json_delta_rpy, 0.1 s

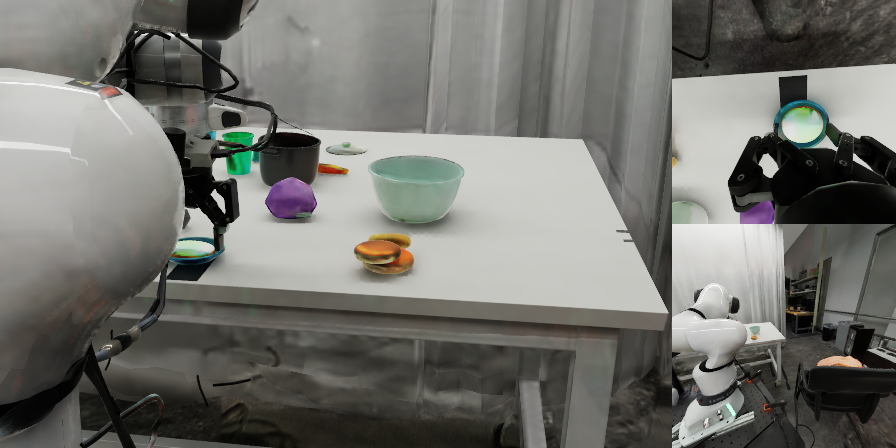R 744 -119 17, -1 0 -100, 37 93 -1, 82. Camera -411 -131 442, 93 -16 -33, -17 -99 0

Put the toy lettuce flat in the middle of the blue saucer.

{"arm": {"position": {"x": 0.0, "y": -0.2, "z": 2.7}, "grip": 0.94}}
